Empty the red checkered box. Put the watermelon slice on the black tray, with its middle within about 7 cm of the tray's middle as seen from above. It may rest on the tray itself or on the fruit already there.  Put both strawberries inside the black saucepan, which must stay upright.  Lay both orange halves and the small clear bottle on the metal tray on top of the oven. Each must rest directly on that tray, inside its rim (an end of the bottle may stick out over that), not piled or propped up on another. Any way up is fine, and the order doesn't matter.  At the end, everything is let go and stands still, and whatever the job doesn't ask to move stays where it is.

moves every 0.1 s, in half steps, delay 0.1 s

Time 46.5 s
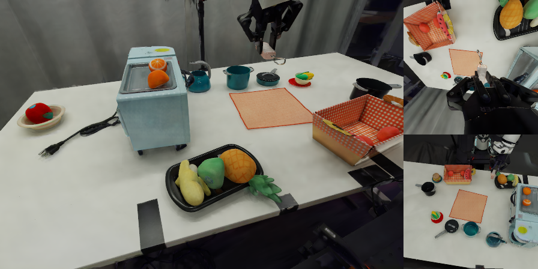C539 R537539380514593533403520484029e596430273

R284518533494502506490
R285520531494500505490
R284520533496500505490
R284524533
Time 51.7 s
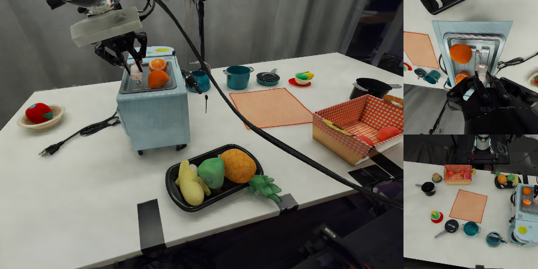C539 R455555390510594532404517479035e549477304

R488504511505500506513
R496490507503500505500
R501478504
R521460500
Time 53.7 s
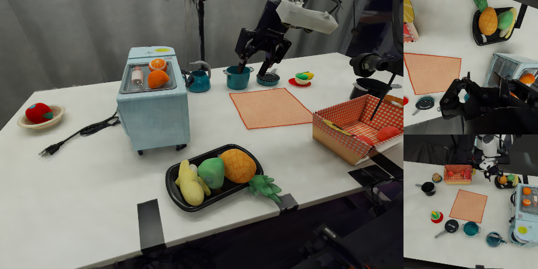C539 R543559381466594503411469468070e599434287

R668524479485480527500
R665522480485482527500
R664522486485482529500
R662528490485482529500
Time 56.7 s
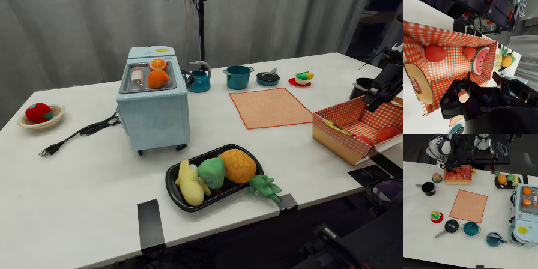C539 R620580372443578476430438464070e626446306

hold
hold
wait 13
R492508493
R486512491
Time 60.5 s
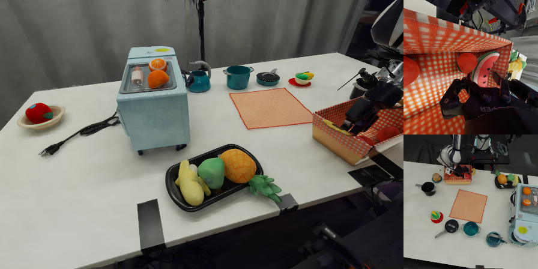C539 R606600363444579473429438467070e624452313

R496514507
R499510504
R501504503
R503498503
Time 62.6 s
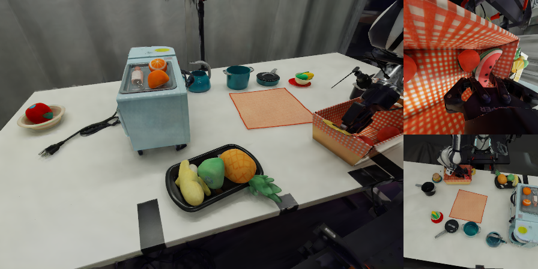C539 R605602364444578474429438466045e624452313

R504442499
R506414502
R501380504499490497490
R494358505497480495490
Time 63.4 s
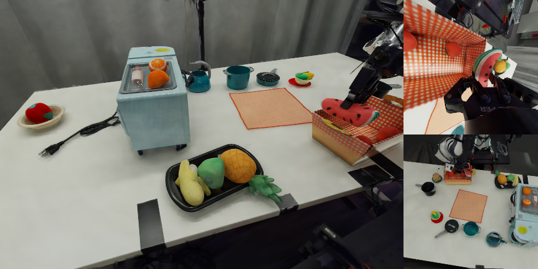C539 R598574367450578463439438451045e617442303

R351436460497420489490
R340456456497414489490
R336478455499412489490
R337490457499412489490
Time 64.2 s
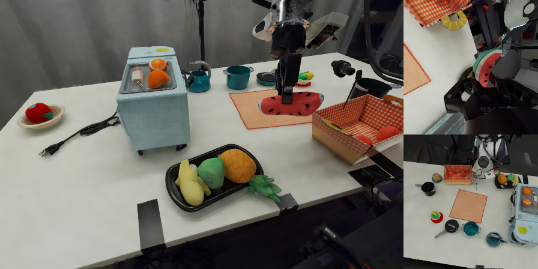C539 R547566352502582442495443418045e595444305

R336538476500412494490
R333542479499412496490
R345548485499424496490
R359552489499436497490
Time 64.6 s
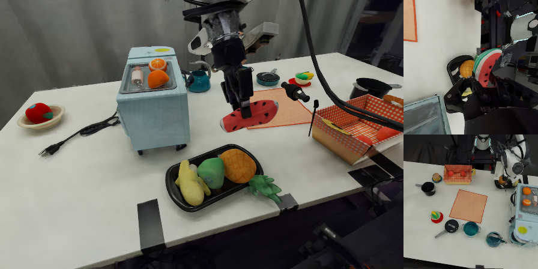C539 R522570345528582451527444422045e581454310

R389558499496456499490
R414562507496472499490
R445558514496484499490
R461554523497490501490
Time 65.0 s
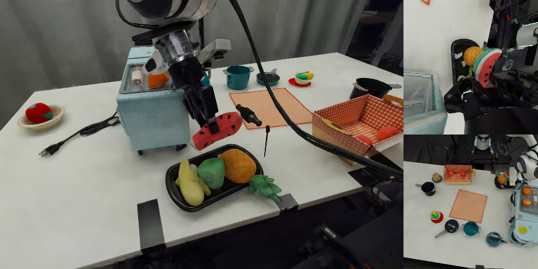C539 R508578341538581455539442429045e570464314

R476538530499494502490
R486524531503494505490
R492514533505494504490
R494510534505496504490
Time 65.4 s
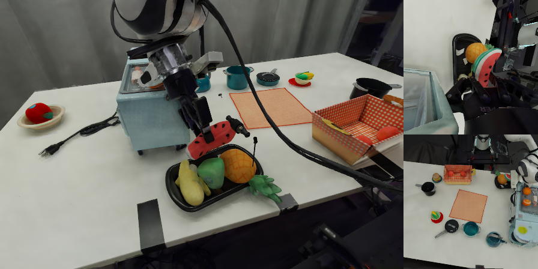C539 R506581340539580454540440430045e567469315

R494508534505496504490
R494508534505496504490
R494508534505496504490
R494508534505496504490
R494508534505496504490
R494508534505496504490
R489512547506498508490
R485516562505502510490
R483530568506506514490
R479544575505510518490
R479560575507510519490
R481574576507508517490
R482578578510506516490
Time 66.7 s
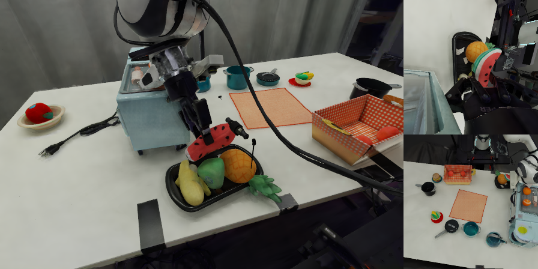C539 R506583340537579451539439431045e568470316

R500500500500500500490
hold
R501500498
hold
R501498496505502510490
R501498496510502520490
R501498496518504535490
R503494497524504545490
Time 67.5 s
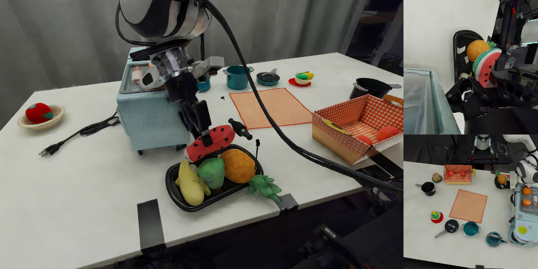C539 R504584340532582453541443429045e571467315

R510492501528504551490
R518492503529504553490
R527496508530502551490
R532502512529502549490
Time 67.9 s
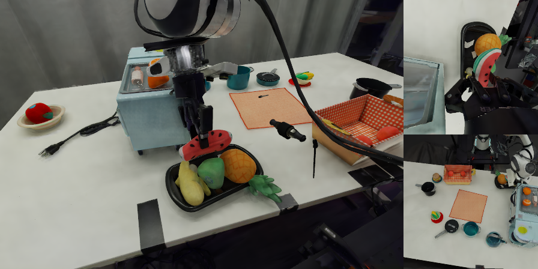C539 R502585341508593463550465421045e579457312

R536510520525502539490
R533518521519500533490
R527526521514498523490
R519530521510498516490
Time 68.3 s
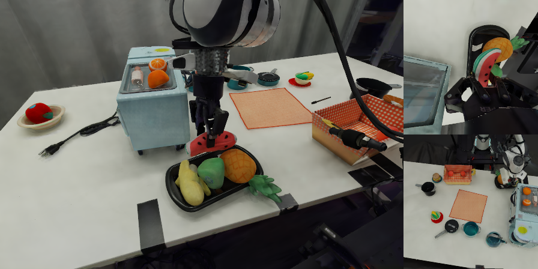C539 R506588347491596473553482417044e586451310

R510530516505498510490
R503532511504498508490
R498532508502496507490
R496532505503496505490
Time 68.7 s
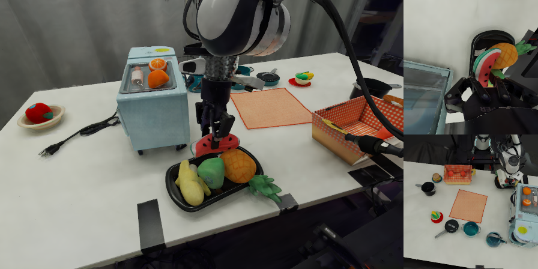C539 R508592348488596474553484417044e588452312

R497528503503496505490
R496522505503496503490
R496516505503494503490
R496512505503494503490
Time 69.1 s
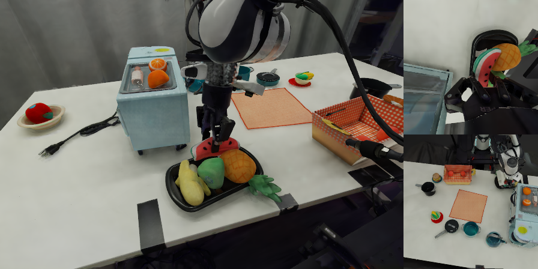C539 R508594348488596474552484416044e588453313

R496512505505494504490
R496512505505494504490
R496512505503494503490
R499510504
R499508502
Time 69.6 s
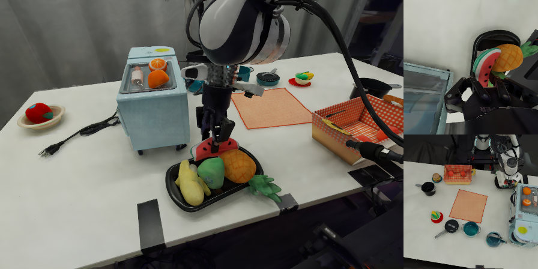C539 R507595349487596475554486417044e587454313

R499504502
hold
hold
hold
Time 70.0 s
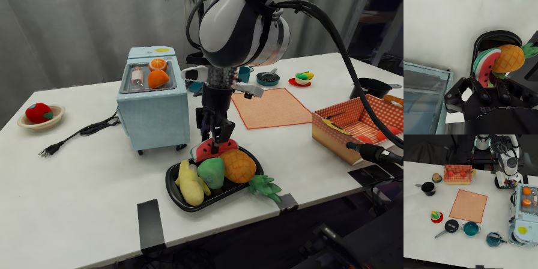C539 R507596349487596475555486418044e587454314

hold
R499500502503500499522
R499500502503500499522
R499498502500502500522
R500498500500502500516
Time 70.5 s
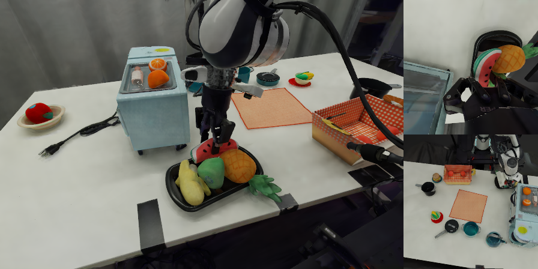C539 R507596349487596476556487418059e587454313

R505484497500502500507
R508470496
R531456495500506500500
R552440493500510500500
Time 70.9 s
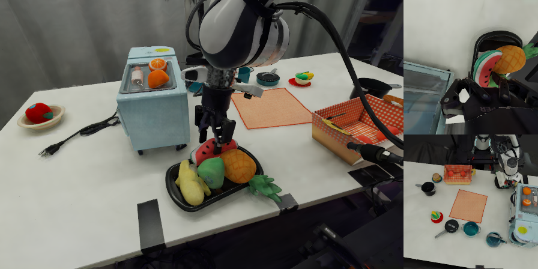C539 R507595350487596476555487418066e588453312

R592430489501526498505
R624428484501540498505
R652430483503558497500
R667436481506572495500
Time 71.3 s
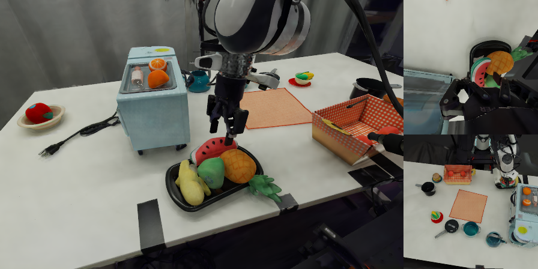C539 R519588352483596479542488410072e593446306

R677440478506582494500
R679444476507586492500
R677444476507588490500
R677446476508590488500
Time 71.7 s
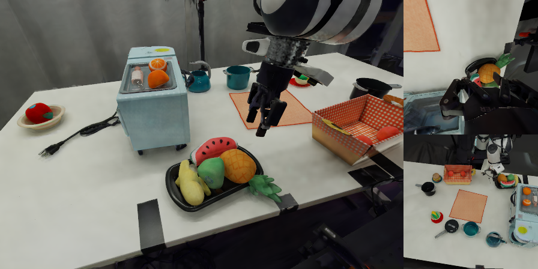C539 R543582353477597488503489401072e599436292

R675446477506590487500
R674448479506592487500
R675450483504592487500
R672452485504592489500
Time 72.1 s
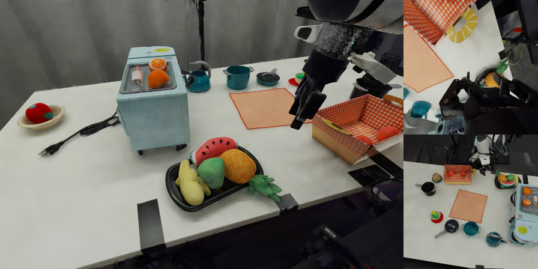C539 R567576354479598500461492408072e600430276

R672456487504592489500
R668460485503592490500
R667466487501592490500
R667474487499592489500
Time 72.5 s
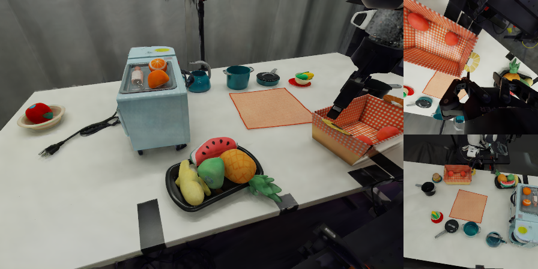C539 R592572355486599509425495434072e599428265

R659486489499580491500
R648498490497568491500
R619518493498550493500
R594532496497536495500
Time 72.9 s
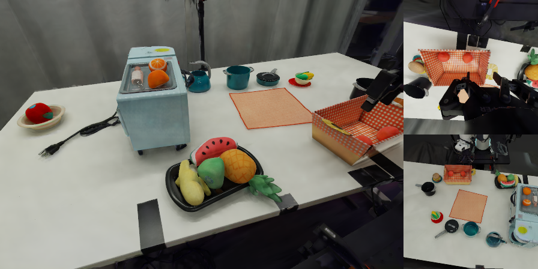C539 R614570356494599513407499464072e600428264

R557542499496522499500
R534548500496514501500
R513536498496508501500
R503522497497506501500
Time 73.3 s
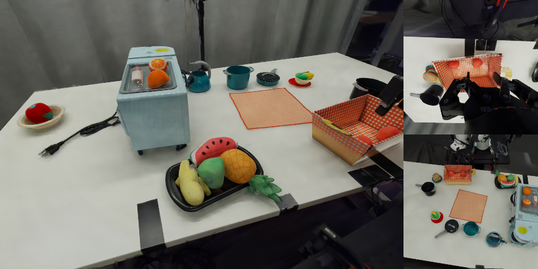C539 R621575355496599513404500471072e603428269

R499510496497506501500
R501502496
hold
hold
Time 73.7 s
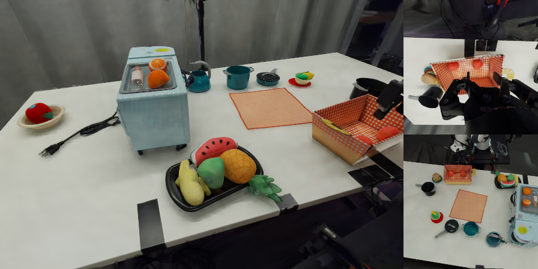C539 R621576355496599513404499472072e605429271

hold
hold
hold
hold
hold
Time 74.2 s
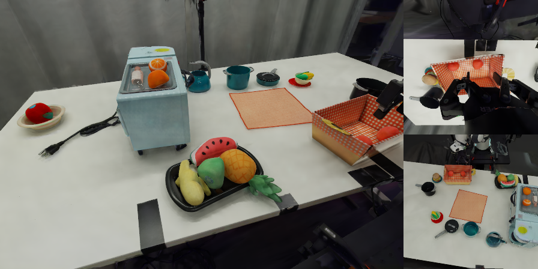C539 R622576355496599513404499474072e605429271

hold
R497500497
hold
hold
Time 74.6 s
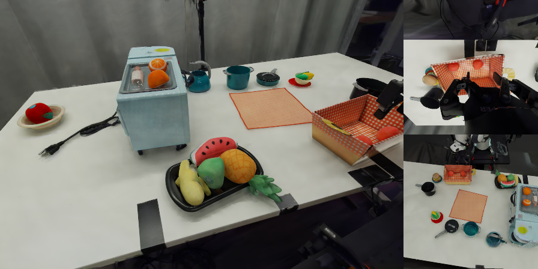C539 R621576355496599513403499474072e605429271

hold
hold
R499512502
R498526506
R496550513
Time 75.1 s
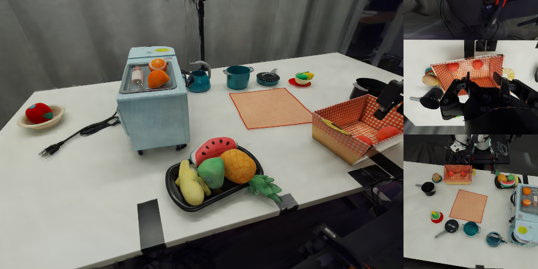C539 R621577355496599512404499474072e606429273

R495572522
R495588528
R494598527
R494596525
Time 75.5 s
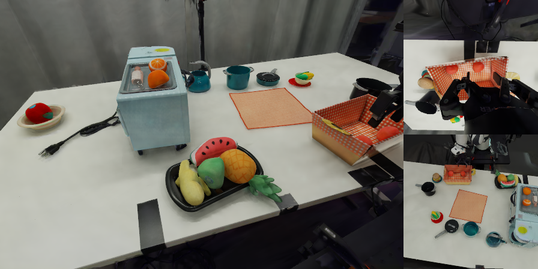C539 R621586356497599511404500473072e612431281

R494590525
R492578525
R493568523
R493556521
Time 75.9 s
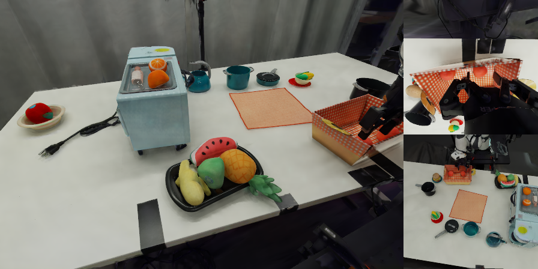C539 R620596357496599510404498474072e619437293

R497550518
R499540516
R500534513
R502526507
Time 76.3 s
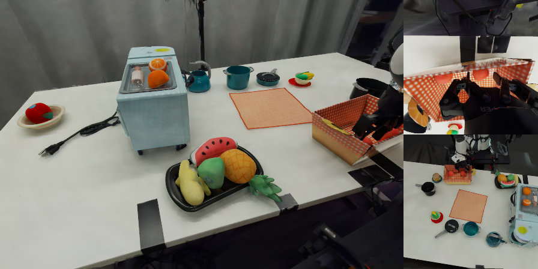C539 R620601359495599510404498474072e620440299

R502518501
R502514501
R502510501
R501510503
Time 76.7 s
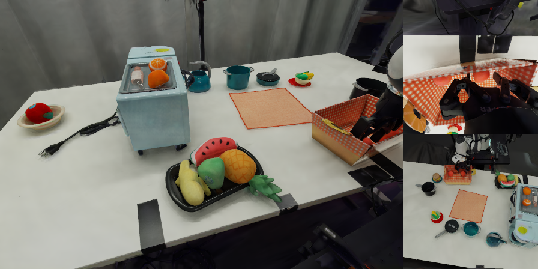C539 R620603359495599510404498474072e621441301

R501508503
R501508503
R501508503
R502508501
R501508498
R501504496
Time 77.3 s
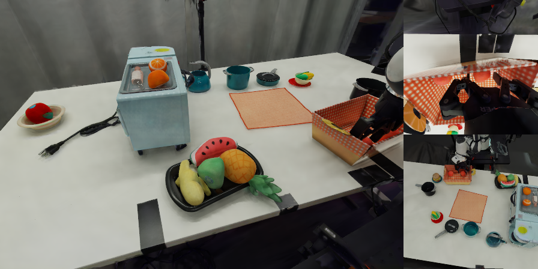C539 R620604359496599512404499474072e620442302

hold
hold
hold
hold
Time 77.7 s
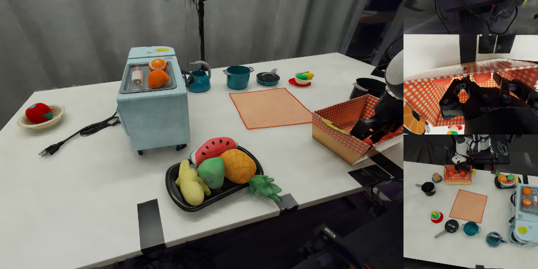C539 R620604359496599512404499474072e620442302

hold
hold
hold
hold
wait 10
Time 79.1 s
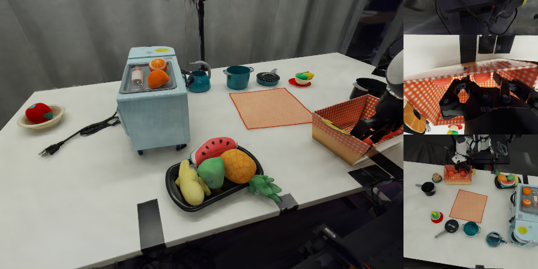C539 R620604359496599512404499474072e620442302

hold
R500502500500500500460
R500502500500500500460
R500502500500500500460
R500502500500500500460
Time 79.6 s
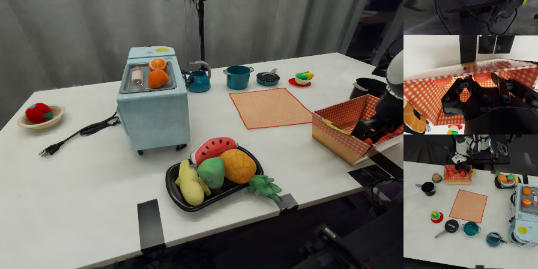C539 R620604359496599512404499474050e620442302

R500502500500500500460
R499502502500500500460
R496488499500500500460
R494474498500500500460
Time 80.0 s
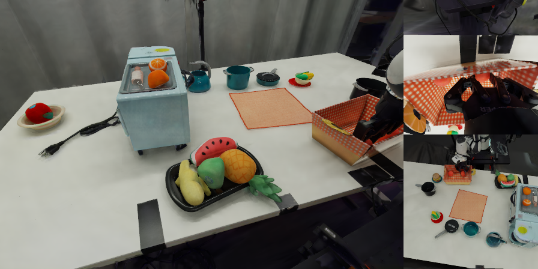C539 R620604359496599512404499474045e620441301

R489448503
R486424506
R488394517
R494370527498504499490
